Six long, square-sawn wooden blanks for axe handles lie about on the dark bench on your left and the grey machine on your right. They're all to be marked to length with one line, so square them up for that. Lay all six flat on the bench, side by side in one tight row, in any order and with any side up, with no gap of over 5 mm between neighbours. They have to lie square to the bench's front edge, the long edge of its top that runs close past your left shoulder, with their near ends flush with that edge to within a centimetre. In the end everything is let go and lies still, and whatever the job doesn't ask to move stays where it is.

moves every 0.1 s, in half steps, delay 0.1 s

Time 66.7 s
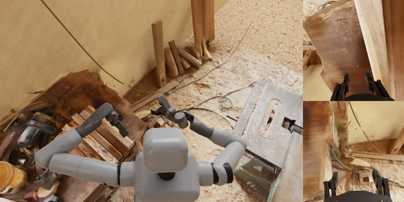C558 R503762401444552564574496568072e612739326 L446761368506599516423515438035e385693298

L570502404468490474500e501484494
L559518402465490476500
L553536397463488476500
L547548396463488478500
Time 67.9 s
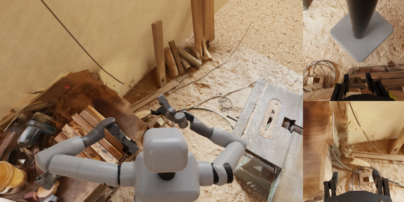C558 R503762401444552564574496568072e612739326 L466784330537589473436503423035e385696297

L501498506
L501498504
L503498505
L503498505
L501498504
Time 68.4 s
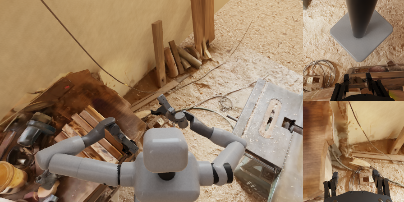C558 R503762401444552564574496568072e612739326 L466784331537589473437503423035e385695297

L501498504
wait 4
L491500507500504500500
L482500513500508502500
L477500516
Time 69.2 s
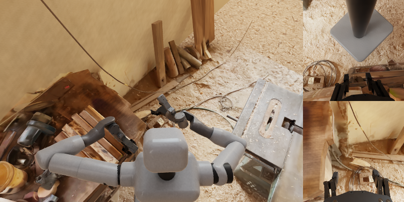C558 R503762401444552564574496568072e612739326 L464784332536589473434503425035e385694298

L479498517
L481500515
L483502515
L488502512
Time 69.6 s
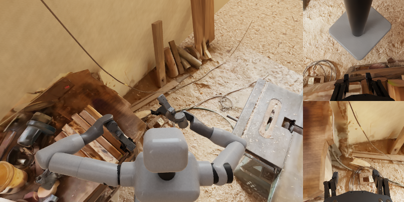C558 R503762401444552564574496568072e612739326 L462783334536589472433503426035e385694298

L490502509
L493504505
L493504505
L493502505
L493502505
L493504503
L495504503
L495502503e502492500
L495502503
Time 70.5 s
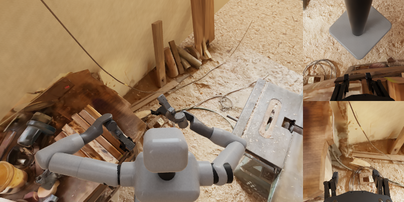C558 R503762401444552564574496568072e612739326 L461783335536589472434503425035e385694298

L495502503
L496502501
L496502501
L496502501
L496502501
L496502501
L496502501
L503492496
L508482491
